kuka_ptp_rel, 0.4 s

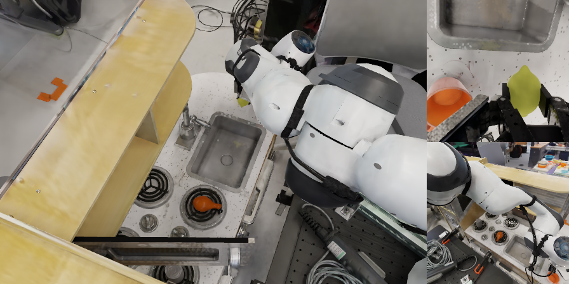R joints 5 77 -46 -90 103 139 -14, 589 -383 70, 39 -2 -92, 91 18 38, 36. Camera 377 313 1044, 21 -45 -87, -91 -42 0

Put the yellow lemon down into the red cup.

PTP_REL {A1 0.00, A2 -1.73, A3 -0.48, A4 -4.85, A5 13.39, A6 -3.32, A7 -27.94}
GRIP(0.0)
